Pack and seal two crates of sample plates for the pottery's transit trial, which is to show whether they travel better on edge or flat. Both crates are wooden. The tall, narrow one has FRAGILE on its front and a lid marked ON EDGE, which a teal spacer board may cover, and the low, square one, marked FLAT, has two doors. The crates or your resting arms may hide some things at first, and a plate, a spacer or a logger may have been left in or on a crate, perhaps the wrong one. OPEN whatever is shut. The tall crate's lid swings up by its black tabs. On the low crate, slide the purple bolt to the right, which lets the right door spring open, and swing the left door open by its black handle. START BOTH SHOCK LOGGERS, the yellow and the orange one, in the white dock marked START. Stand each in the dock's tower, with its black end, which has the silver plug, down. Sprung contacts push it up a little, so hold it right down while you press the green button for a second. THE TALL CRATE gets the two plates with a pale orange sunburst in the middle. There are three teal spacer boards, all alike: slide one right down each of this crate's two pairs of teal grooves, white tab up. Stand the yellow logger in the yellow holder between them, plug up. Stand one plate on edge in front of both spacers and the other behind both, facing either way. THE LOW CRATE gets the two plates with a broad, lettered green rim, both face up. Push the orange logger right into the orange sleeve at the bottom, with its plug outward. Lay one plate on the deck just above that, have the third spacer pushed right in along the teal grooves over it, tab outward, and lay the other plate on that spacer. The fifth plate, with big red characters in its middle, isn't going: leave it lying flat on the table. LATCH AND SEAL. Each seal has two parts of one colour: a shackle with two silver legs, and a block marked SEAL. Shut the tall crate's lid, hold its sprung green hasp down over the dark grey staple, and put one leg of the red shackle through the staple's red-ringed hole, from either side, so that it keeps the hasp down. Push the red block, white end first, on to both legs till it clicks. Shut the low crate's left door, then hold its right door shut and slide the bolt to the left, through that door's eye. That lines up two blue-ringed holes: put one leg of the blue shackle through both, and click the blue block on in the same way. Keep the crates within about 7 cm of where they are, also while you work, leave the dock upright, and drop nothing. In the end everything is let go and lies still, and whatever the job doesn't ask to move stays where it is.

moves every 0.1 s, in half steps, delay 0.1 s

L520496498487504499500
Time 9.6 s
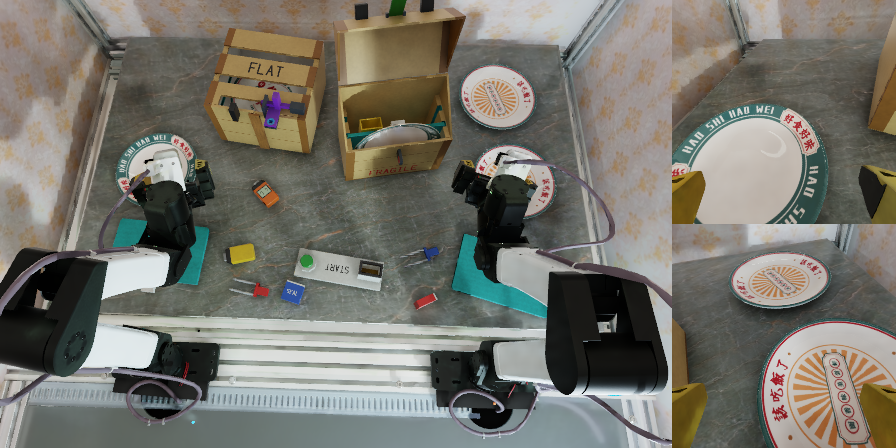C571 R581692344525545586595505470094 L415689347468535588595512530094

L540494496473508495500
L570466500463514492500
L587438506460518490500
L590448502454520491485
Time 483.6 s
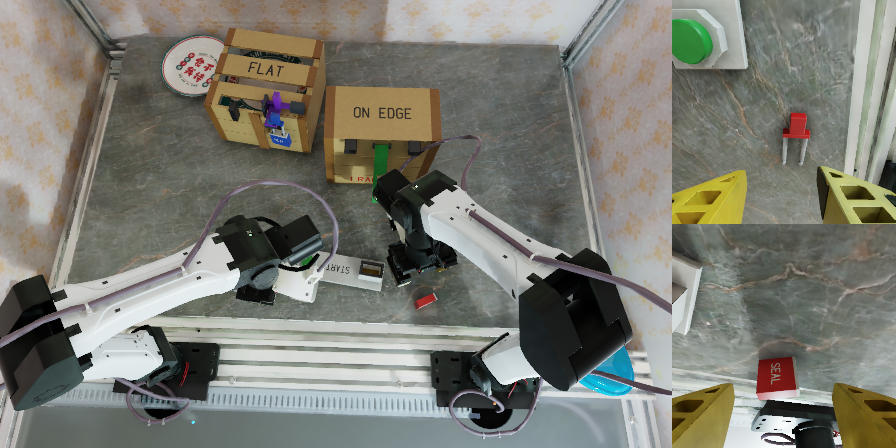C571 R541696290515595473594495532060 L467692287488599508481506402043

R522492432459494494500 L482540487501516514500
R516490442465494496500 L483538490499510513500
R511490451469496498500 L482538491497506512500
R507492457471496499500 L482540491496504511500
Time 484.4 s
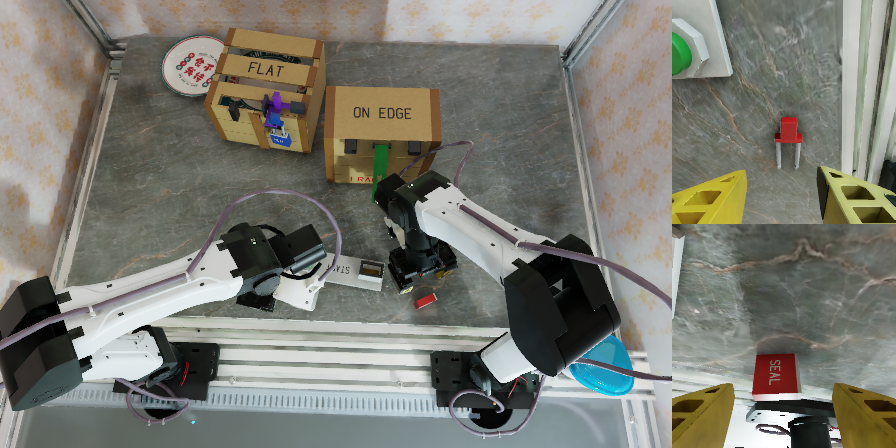C571 R542699288516593465593498537060 L467693285487599508477505403043

R506486464478498498500 L483538490496504511500
R506486464478498498500 L482538491496504511500
R506486464479498499500 L485534493496502511500
R506484466480500498500 L491524495498502508500
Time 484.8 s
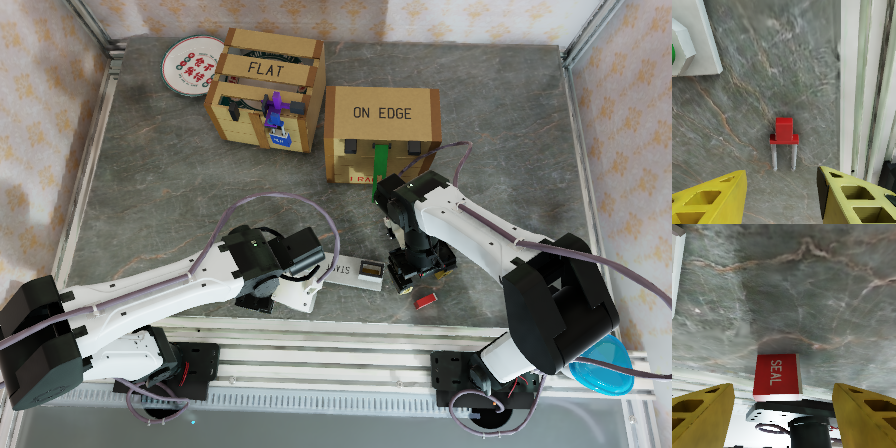C571 R541699287515592464593499537060 L466696284485599507477503403043

R508484467483500497500 L498514499
R509486473487500495500 L497506501
R507488481489500496500
R505492487493500496500 L496500502
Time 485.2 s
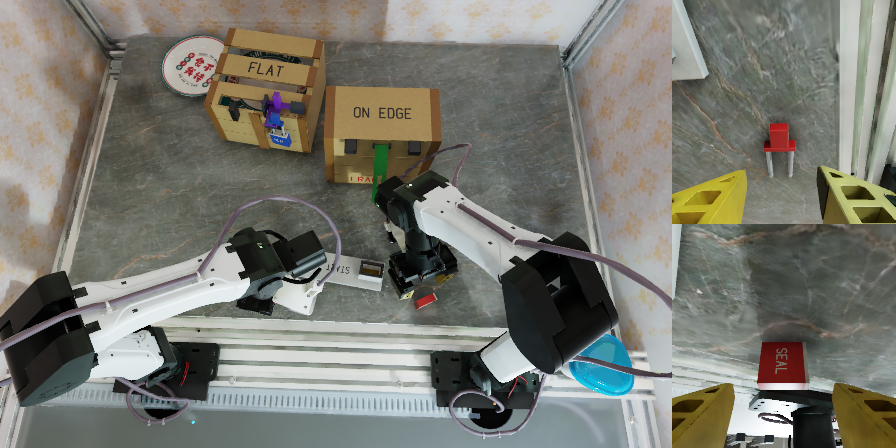C571 R542698284515590459593501537060 L465698283483598506476502403043

R503494495 L496500500
hold
R498498503
R497500505
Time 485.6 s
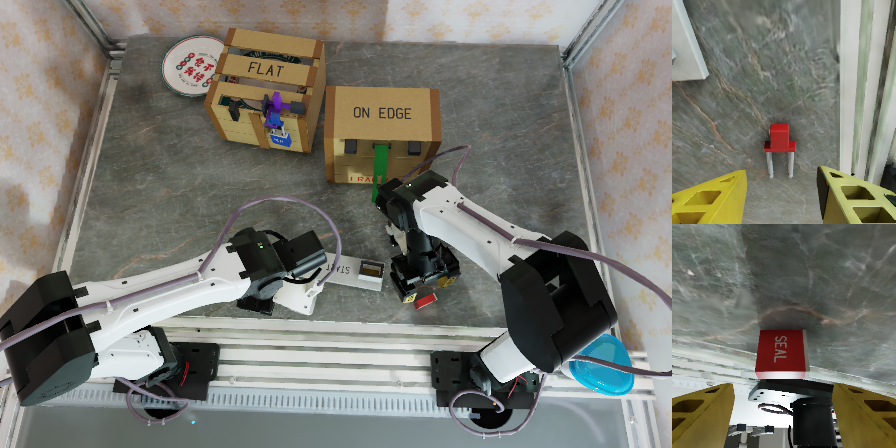C571 R542697283516588456593501537060 L466698283483598506476502403043

R498500503
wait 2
R491522507508496502500 L493522508
R485538510513494505500 L490538513500500504500
R484544511515494507500 L493540515
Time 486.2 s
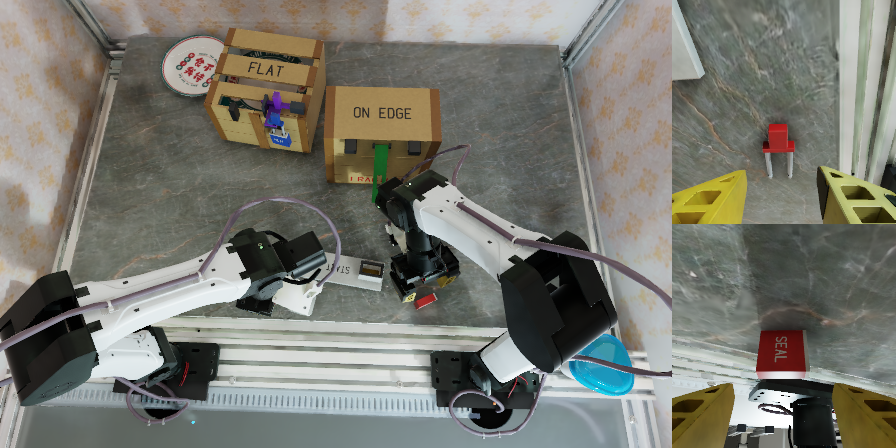C571 R542698283516589457593501537060 L464700283482598505475501403043

R490550505511496504500 L500538519
R497548501508498502500 L505532519503498495500
R499548497506500501500 L502530515503498495500
R498540499506500501500 L503522514
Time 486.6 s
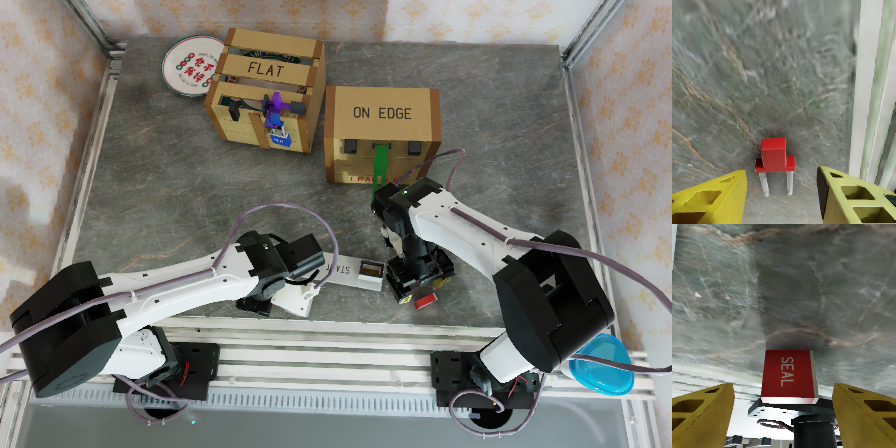C571 R541702283516590459592502539060 L462706283479598504475499403043

R502532497504500500500 L507514511503498495500
R506526494503500499500 L508508510504500493500
R509524489499502497500 L507508509503500495500
R513524487498502496500 L504506505
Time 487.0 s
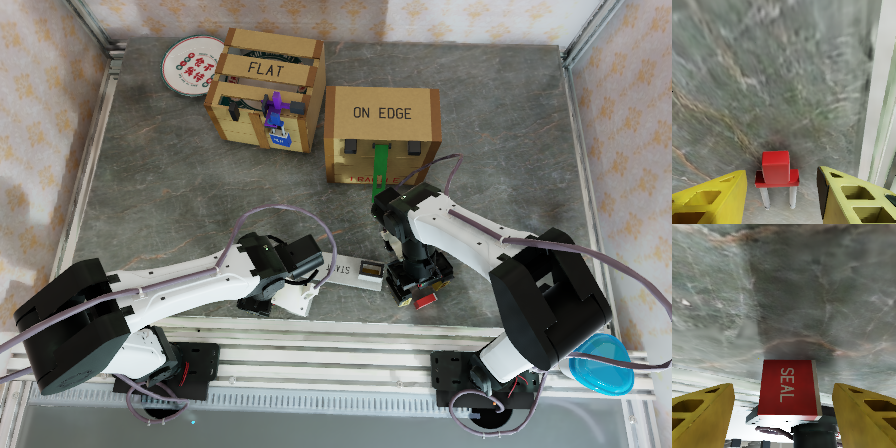C571 R541704282516590459592502539060 L462708284480598505475499403043

R513524487498502496500 L506504506503500495500
R513522487 L506504506503500495500
R508520491 L506502506503500495500
R505518496 L508500507503500495500
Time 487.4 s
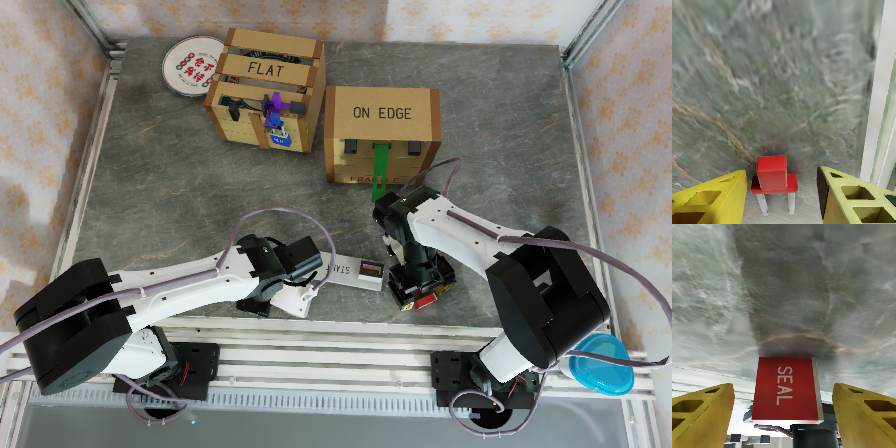C571 R543705280517588457592501539060 L462710283480598505474499403043

R503516499 L508498507503498495500
R503516499 L508498507503498495500
R503516499 L506498506
R503514499 L504498505
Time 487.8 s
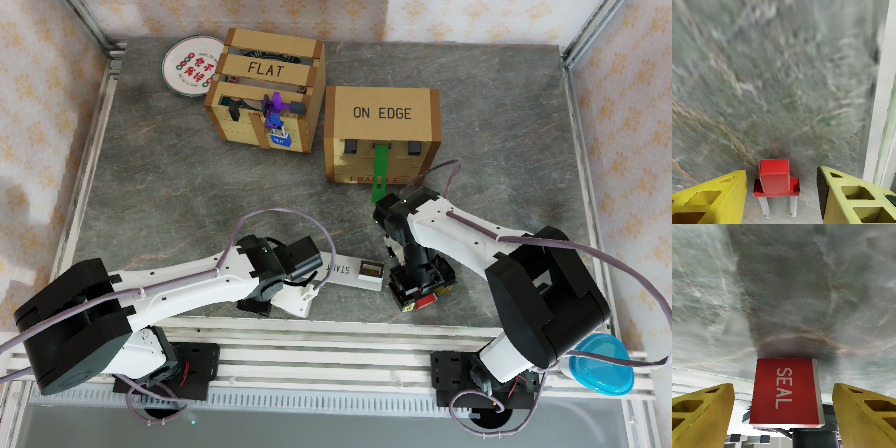C571 R543706280518588457592501539060 L462710284481598505474500403043

R501508503 L502498504
R501504503 L501496503
hold
hold
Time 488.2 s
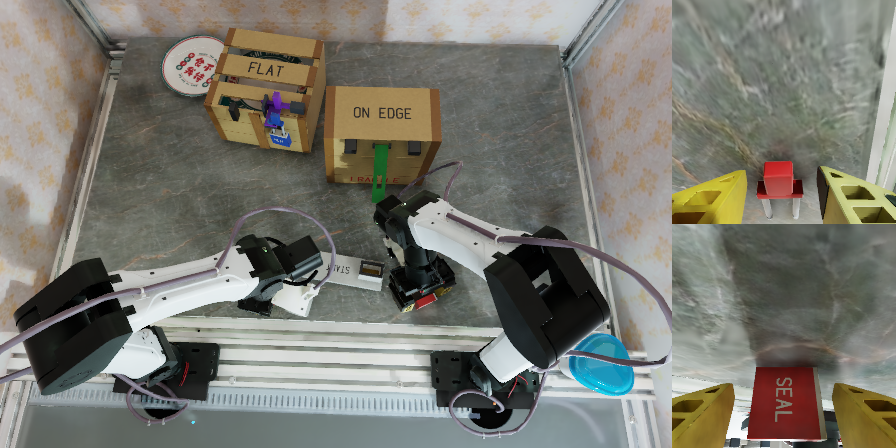C571 R543707280517589458592501539060 L463710284481598506474501403043

hold
hold
hold
hold
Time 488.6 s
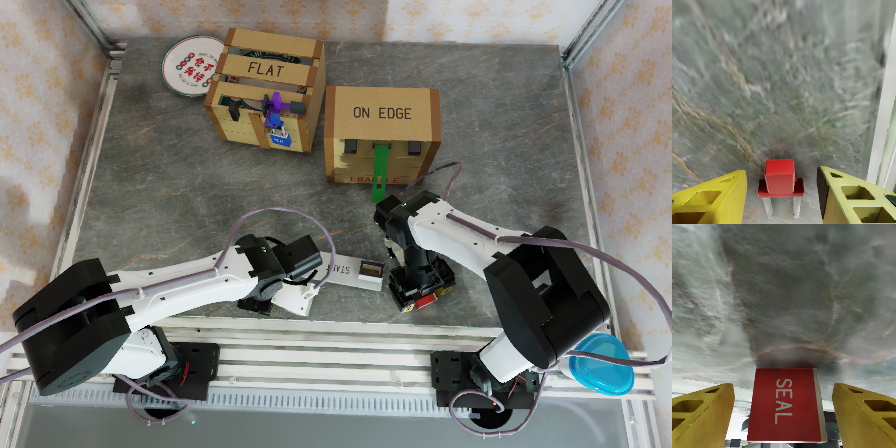C571 R543708280517589458592501539060 L463710284482598506474501403043

hold
hold
R500498500498500499460 L501504498
R500498500498500499460 L504506498497500498500
